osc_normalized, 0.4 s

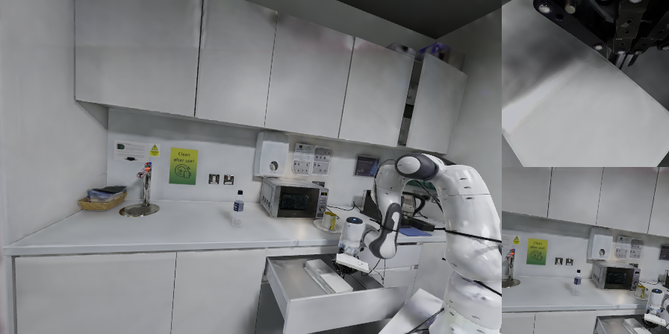R 389 16 -157, 8 -8 -99, -80 -60 -2, 0. Camera -28 909 466, 86 -50 -10, -49 -86 11

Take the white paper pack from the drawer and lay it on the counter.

[0.031, 0.351, -0.002, 0.007, 0.003, 0.028, 1.00]
